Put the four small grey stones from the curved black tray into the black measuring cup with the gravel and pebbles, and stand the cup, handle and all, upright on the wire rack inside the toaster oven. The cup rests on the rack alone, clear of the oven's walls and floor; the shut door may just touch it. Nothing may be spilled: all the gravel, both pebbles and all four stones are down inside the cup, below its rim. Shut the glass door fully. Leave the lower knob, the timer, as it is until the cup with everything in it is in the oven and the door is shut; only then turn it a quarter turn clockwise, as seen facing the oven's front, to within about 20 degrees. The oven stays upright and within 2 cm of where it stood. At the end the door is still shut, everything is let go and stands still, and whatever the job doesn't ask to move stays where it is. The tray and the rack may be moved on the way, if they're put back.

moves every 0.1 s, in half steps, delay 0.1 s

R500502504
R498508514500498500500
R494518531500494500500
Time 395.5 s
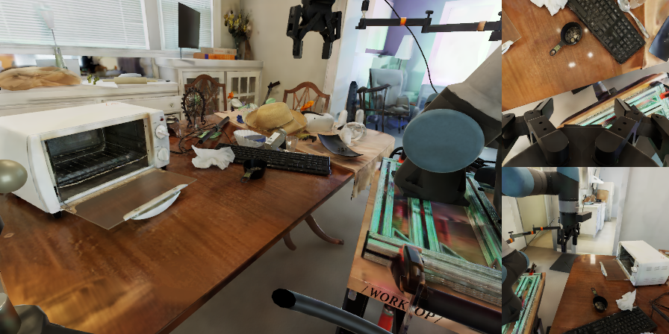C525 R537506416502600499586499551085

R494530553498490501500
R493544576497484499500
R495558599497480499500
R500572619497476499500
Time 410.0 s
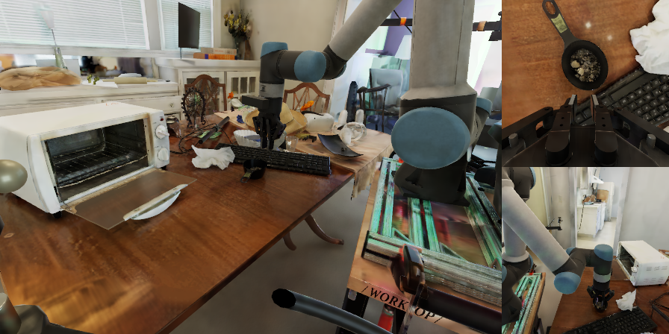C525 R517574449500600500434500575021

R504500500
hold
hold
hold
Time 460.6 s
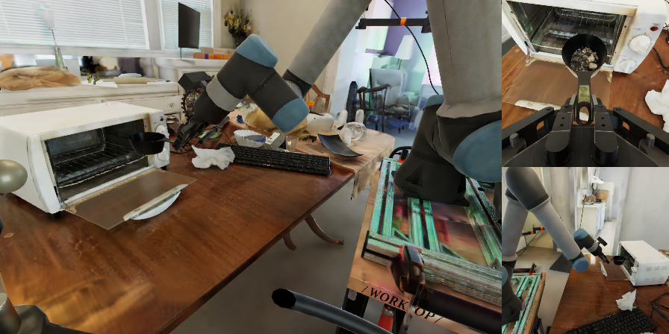C525 R457558401436574520530500596019

R496496502
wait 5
R487502506
R456506514
R407516527
R359528543
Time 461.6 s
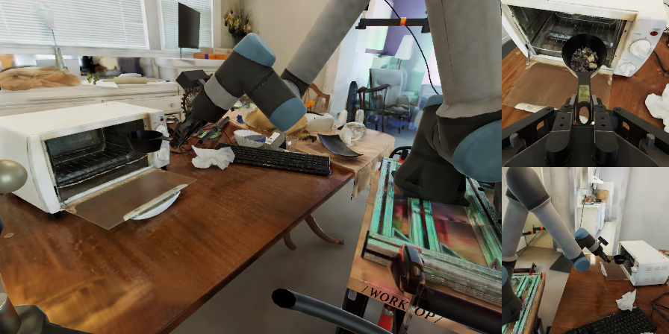C525 R454557402435574520529500596019

R316542556
R289552564
R282562567
R294566564
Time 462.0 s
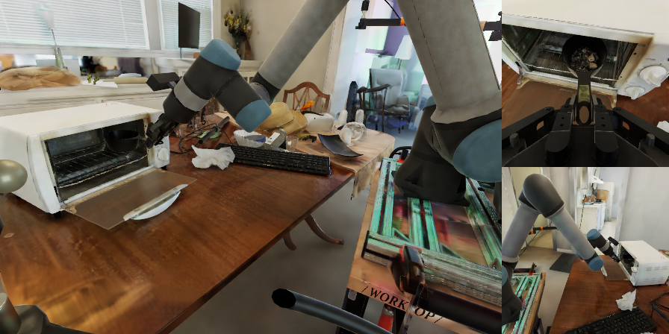C525 R434560408435573520529500596019

R321564556
R365554542
R413542527
R451530514
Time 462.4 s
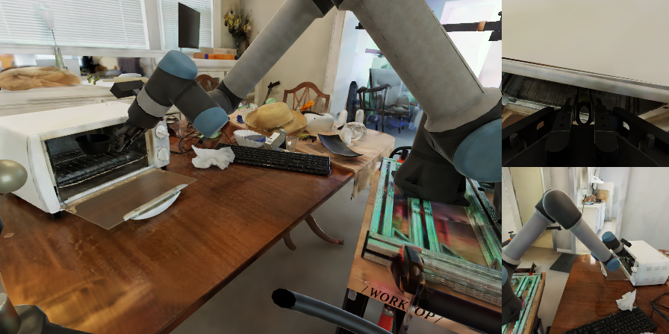C525 R412566415435573520529500596019

R477522506
R490516502
R496514502
R500512500
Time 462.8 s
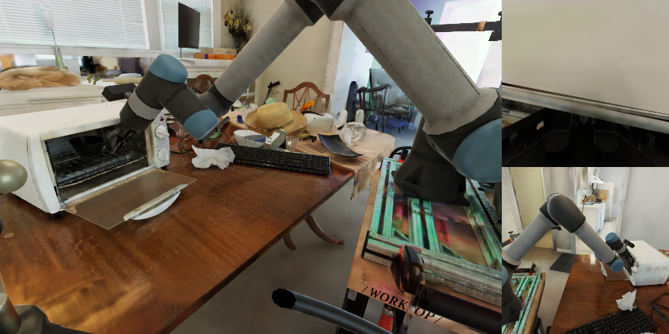C525 R407568416435574520529500596019

R502508499
R504504498
hold
hold
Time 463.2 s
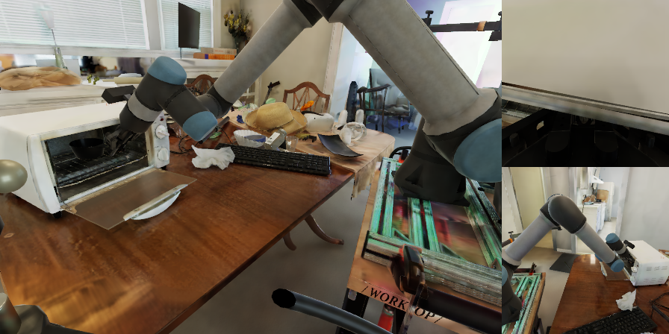C525 R407569416436574520529500596019

hold
R502504499
R502510499
R500514500
R500514500
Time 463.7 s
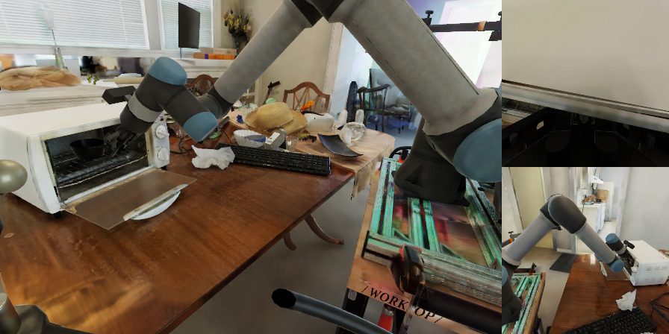C525 R407570416436574520529500596019

R500512500
R500508500
R500504500
hold
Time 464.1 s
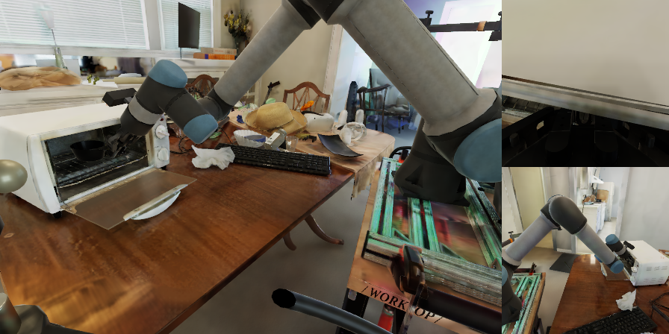C525 R407571416436574520529500596019

hold
hold
hold
R500500500500500500519
R500500500500500500519
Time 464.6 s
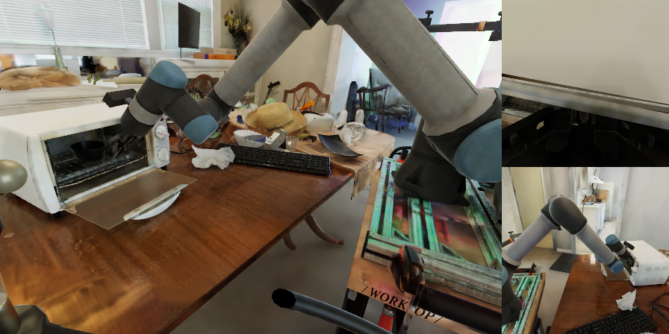C525 R407571416436574520529500596019

R500500500500500500519
R500500500500500500519
R500500500500500500515
R502498499
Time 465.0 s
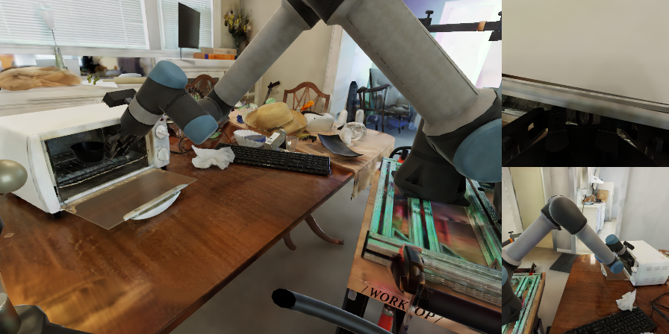C525 R407571416436574520529500596038

R512488497
R523478492
R542460487
R558444482
R562438481
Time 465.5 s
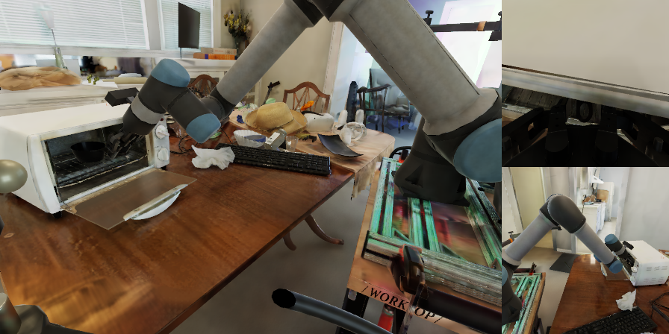C525 R410570416436574520529500596038

R560438481
R544452486
R528466489
R515478493
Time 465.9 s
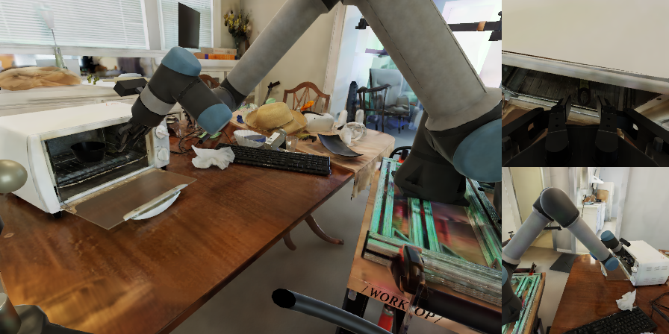C525 R417564414436574520529500596038

R507486497
R503488497
R501490497
R499492498
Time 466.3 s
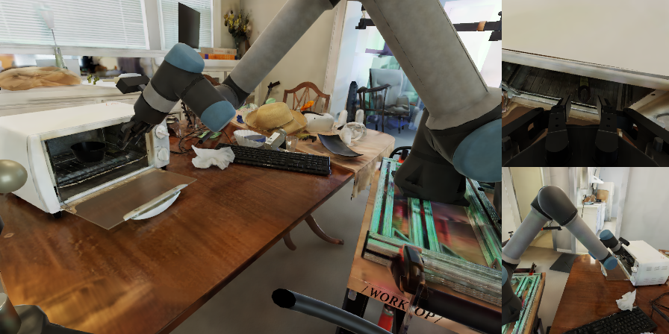C525 R418562413436574520529500596038

R499494498
hold
hold
hold
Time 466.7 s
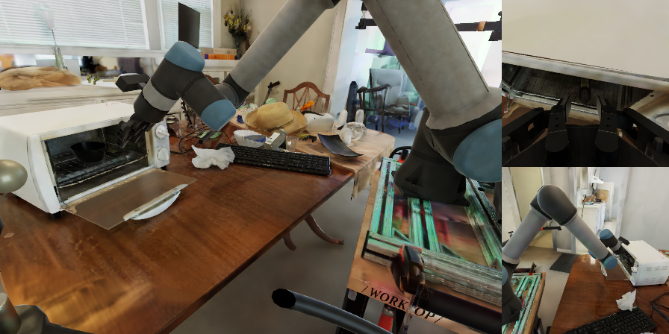C525 R418561413436574520529500596038

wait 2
R504506500
R514518498
R532534494502504504500
R553552491505508506500
R579568486506512508500
